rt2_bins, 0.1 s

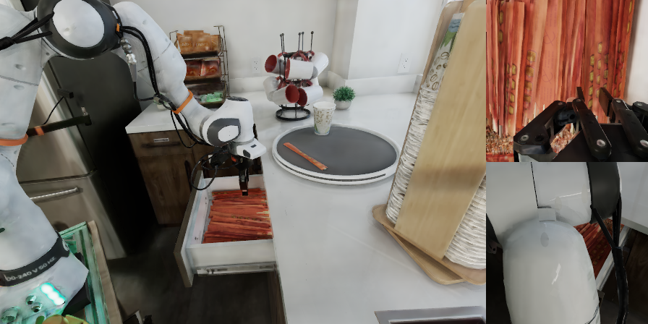R 595 7 -81, -1 -1 -100, 63 78 -2, 28. Camera 194 -595 456, 48 72 -50, 80 -59 -8

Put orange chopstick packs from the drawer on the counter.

0 128 128 122 128 128 128 171
